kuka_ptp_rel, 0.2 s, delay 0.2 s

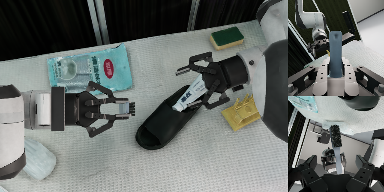R joints 10 26 -33 -125 69 77 -40, 462 -182 201, -9 97 -22, -93 -15 -33, 80. L joints 56 20 -61 -142 -76 114 130, 418 -17 229, -7 -98 -18, -89 14 -43, 23. Camera 100 -11 849, 48 -9 -87, -18 -98 0

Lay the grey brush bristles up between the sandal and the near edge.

R: PTP_REL {A1 0.49, A2 0.68, A3 2.12, A4 -0.31, A5 2.08, A6 -0.55, A7 -1.15}
R: GRIP(80.0)
L: PTP_REL {A1 -0.06, A2 3.31, A3 0.82, A4 0.06, A5 -1.25, A6 -1.80, A7 1.42}
L: GRIP(0.0)
